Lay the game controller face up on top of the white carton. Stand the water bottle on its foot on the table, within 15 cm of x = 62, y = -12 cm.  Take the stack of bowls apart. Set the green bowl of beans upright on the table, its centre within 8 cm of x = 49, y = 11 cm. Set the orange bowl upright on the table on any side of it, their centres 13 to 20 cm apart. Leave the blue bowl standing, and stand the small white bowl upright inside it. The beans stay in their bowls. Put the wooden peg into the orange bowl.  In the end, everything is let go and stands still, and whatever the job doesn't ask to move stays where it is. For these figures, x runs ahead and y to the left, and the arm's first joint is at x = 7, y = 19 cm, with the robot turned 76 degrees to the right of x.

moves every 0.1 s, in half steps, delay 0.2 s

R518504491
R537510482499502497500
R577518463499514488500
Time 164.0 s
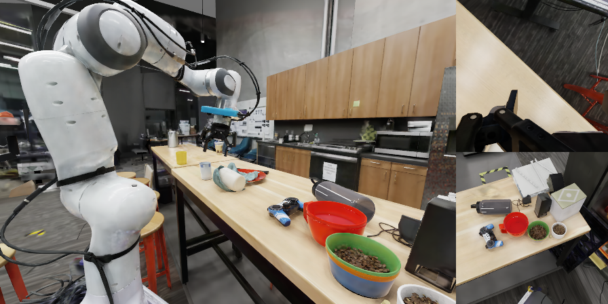C509 R485533431476594476405483528089e435460348

R611528448499522479500
R636536436499534469500
R644540428499540464500
R645542427499544460500
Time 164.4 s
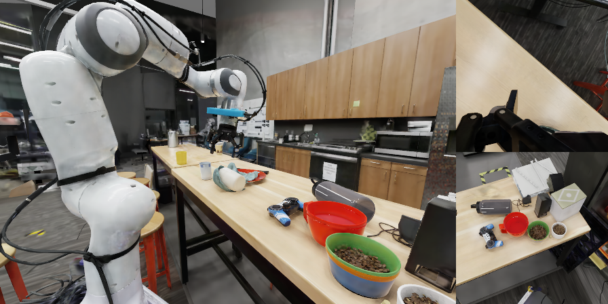C509 R495535426480595477407489534089e436460348

R643542426497546459500
R641540425497546459500
R641540425497546459500
R640540428498544462500
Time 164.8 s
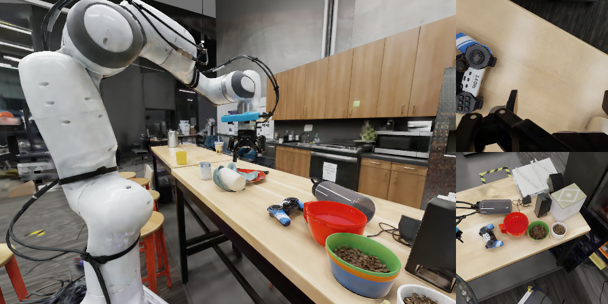C509 R518541416493597479416506554089e437460347

R636540431497540463500
R612534444498530472500
R591528457498520481500
R556516475499510488500
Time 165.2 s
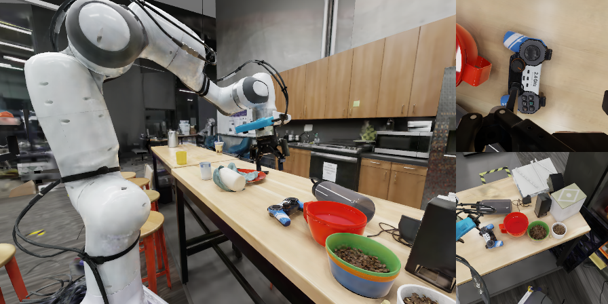C509 R538546405507597478432521570089e439460348

R535506488499506493500
R520498496500502496500
R514494498
R514494498
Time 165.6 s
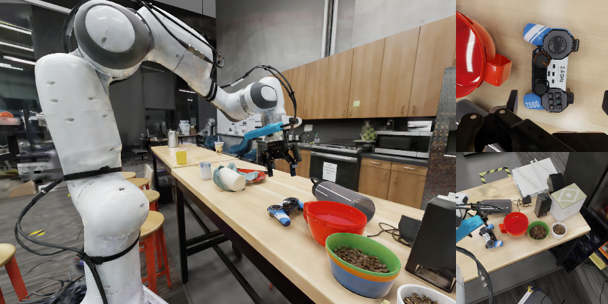C509 R546549401510597477437524574089e442460350

R514496498
R512498497
R508500497
R505500498
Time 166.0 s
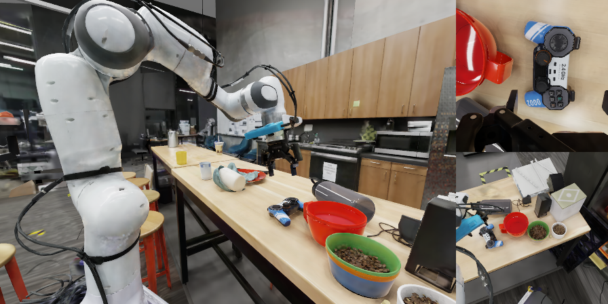C509 R547549401510597477437524574089e442460350

hold
hold
hold
hold
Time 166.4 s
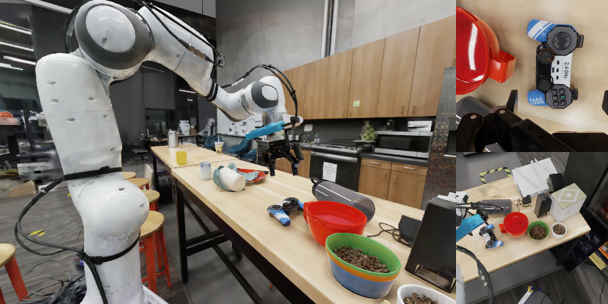C509 R548549401511597477437525574089e442460350

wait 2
R498522499500500500484
R498544499500500500484
R500584491500500500487
R499616484
R500624476
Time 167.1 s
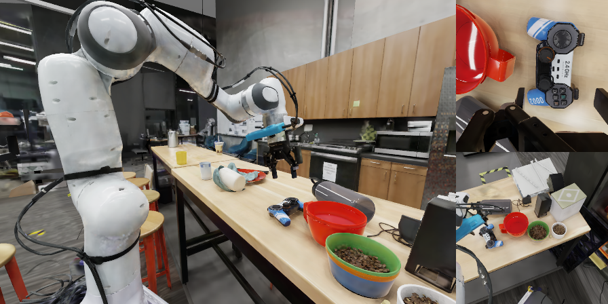C509 R548551401512597477438525574074e443461351

R499620473
R498592477
R495568482
R493536488
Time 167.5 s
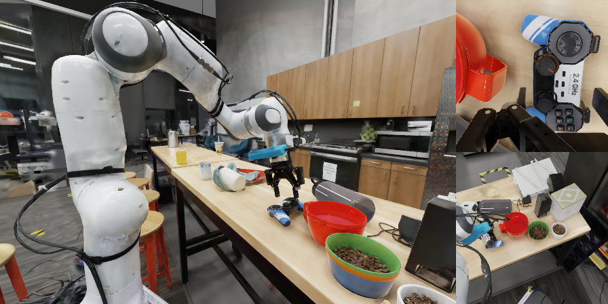C509 R550568398511597477438525574073e447462354

R490516493
R489504495
R489502495
R489502495501498498460
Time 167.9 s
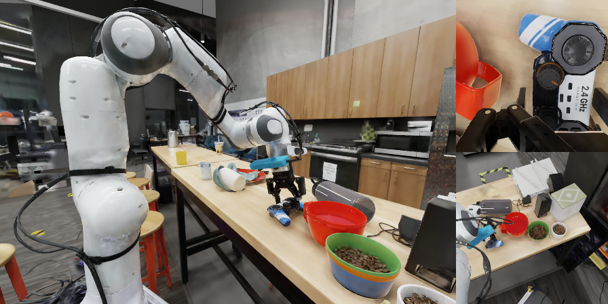C509 R551574397511597476438525574073e449462356

R491502496501498498460
R488500497501498498460
R488498497502500501460
R488482497502500501460
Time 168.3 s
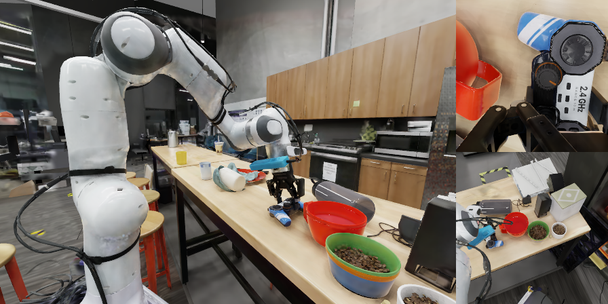C509 R551575397512596476437526573059e449462356

R490464498502500501460
R492430498
R495400497
R495392497
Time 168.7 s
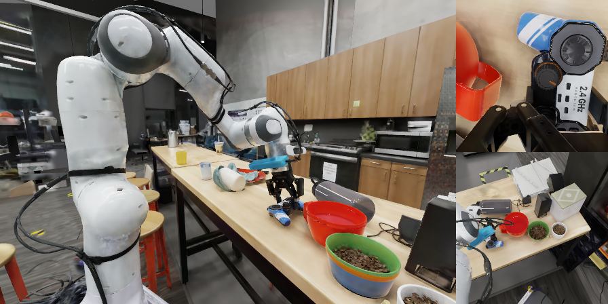C509 R550573397512597477437525574059e448462355

R495396502
R496426505
R494456508496496503490
R496478509496496505490
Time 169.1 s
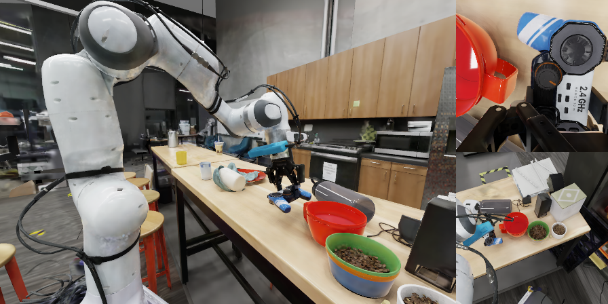C509 R550561396513597478439525575059e444461351

R496486509496496505490
R498488508496496505490
R498488508496496505490
R501488507496496505490
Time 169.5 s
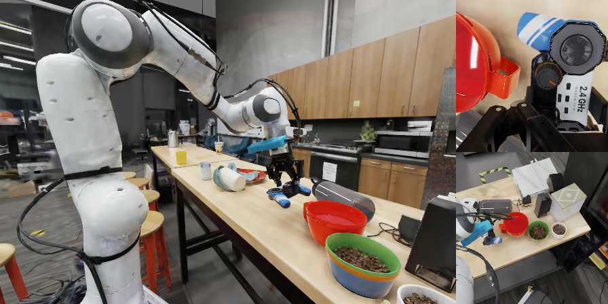C509 R549559396513597478439525575059e442460349

R504490506
R505496504
R505500503
R502504501
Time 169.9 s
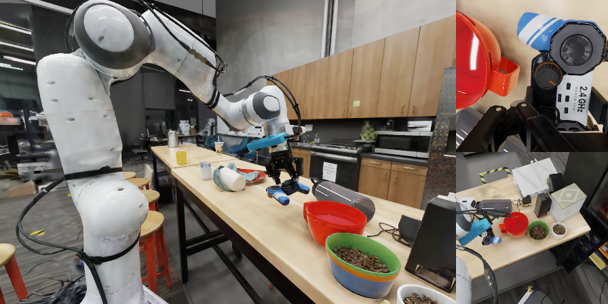C509 R549557396512597477437526574059e443461350

R499504502
hold
hold
hold
